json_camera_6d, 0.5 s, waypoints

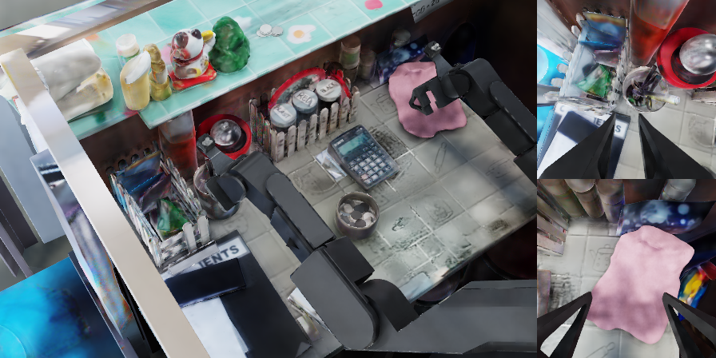R 377 -199 1594, -34 11 93, 81 -47 35, 99. L -97 22 1348, -40 19 90, 69 -58 43, 32. Camera 1267, 0 -57 -82
{"right": {"position": [0.377, -0.199, 1.594], "rotation": [-0.482, -0.873, -0.074, 0.807, -0.475, 0.350], "gripper": 0.099}, "left": {"position": [-0.097, 0.022, 1.348], "rotation": [-0.605, -0.790, -0.104, 0.690, -0.585, 0.426], "gripper": 0.032}}

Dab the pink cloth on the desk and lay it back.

{"right": {"position": [0.382, -0.207, 1.605], "rotation": [-0.483, -0.875, -0.030, 0.824, -0.465, 0.324], "gripper": 0.099}, "left": {"position": [-0.113, 0.016, 1.358], "rotation": [-0.610, -0.786, -0.099, 0.695, -0.591, 0.409], "gripper": 0.033}}
